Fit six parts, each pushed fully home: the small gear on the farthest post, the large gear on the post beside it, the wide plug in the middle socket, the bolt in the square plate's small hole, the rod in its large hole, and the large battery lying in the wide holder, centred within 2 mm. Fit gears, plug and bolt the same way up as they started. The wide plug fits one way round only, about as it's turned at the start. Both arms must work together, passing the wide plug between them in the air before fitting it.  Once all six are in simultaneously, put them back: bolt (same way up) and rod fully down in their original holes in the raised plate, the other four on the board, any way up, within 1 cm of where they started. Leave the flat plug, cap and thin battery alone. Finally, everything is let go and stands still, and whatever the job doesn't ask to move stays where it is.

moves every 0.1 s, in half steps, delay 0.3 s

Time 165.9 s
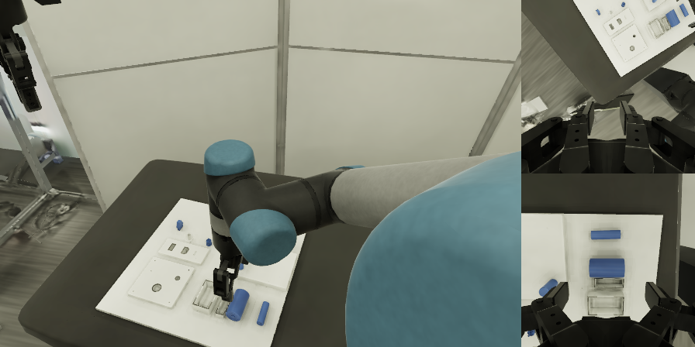C536 R491647358500600500469500405085 L412559377499600499563500422030

done
